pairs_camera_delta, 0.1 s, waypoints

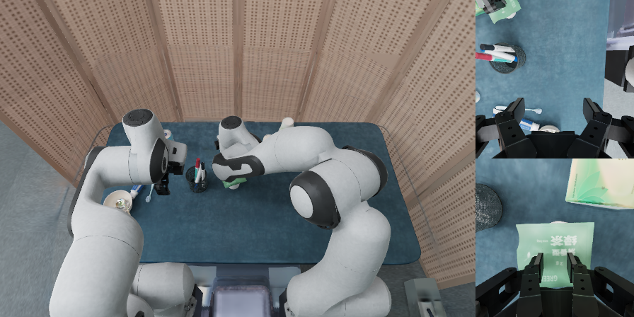R -21 69 1183, 0 57 82, 94 -29 20, 29. L -230 77 941, 2 53 85, -4 85 -53, 72. Camera 1145, -1 -53 -85

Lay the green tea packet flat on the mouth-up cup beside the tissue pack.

R: position x=+1 y=-5 z=+7 rotation rx=+2.1 ry=+0.5 rz=+0.2 grip=+24 | L: position x=+0 y=+0 z=+1 rotation rx=+0.3 ry=+0.3 rz=-0.1
